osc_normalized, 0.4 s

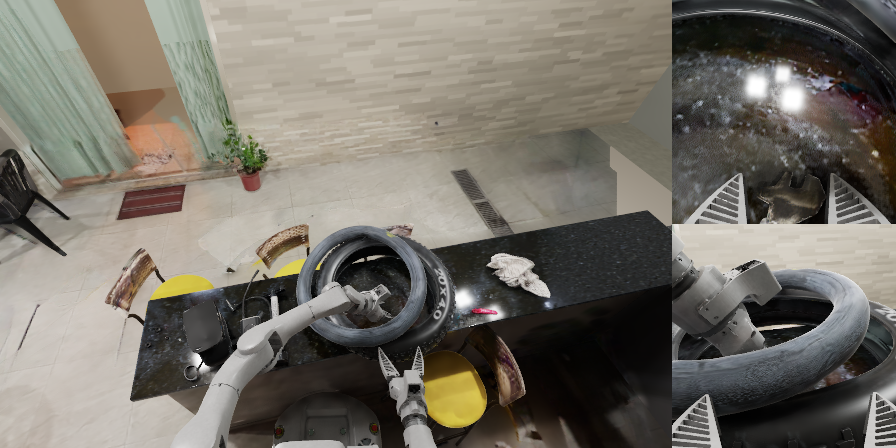R 359 -264 156, 94 -1 -35, -1 -100 0, 119. L 570 -262 29, 28 -52 -81, -88 -47 -1, 62. Camera -57 -53 1269, 67 -1 -75, -2 -100 -1

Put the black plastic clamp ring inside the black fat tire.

[0.000, 0.000, 0.000, 0.000, 0.000, 0.000, -0.98, -0.051, 0.099, 0.223, 0.000, 0.000, 0.000, -0.04]
